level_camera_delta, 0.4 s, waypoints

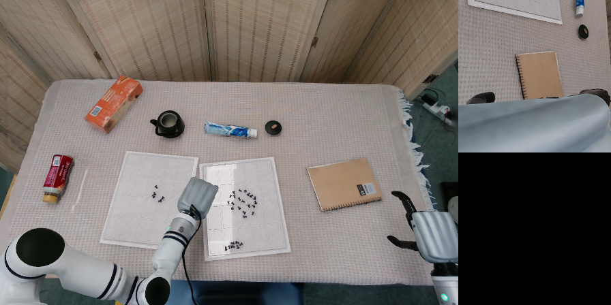R 402 679 132, -43 77 48, 3 -52 86, 103, tips -18 69 145, -20 159 147, -29 79 93, -42 84 75, -56 85 63. L -74 773 191, 27 96 -2, 35 -8 93, 16, tips 6 98 114, 25 117 142, 24 81 82, 39 86 72, 57 83 68. Camera 875, -2 91 42, 100 2 0

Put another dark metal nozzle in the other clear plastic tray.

Rt500500500m500500500 L360536527499459489508t500500500i500500500r500500500l500500500
